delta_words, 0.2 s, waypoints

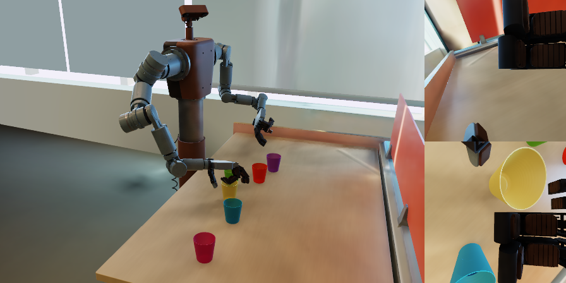R 65 764 1529, -1 99 -15, -100 0 7, 113, tips -76 -53 120, -109 -179 111, -87 -195 105, -14 -82 62, 6 -92 53. L 361 755 2214, 88 46 -3, -9 11 -99, 146, tips -81 47 121, -118 210 87, -92 222 82, -12 83 61, 8 92 53. Base. Head -31 54. Camera 842, 0 34 94, 100 0 0

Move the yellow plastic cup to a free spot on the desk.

R right 2 down 10 cw 1 close 1t500499500i501501500m501501501r500500500l500500500 L right 0 tipaway 0 open 1t501500500i500500500m500500500 B500500500 E500499
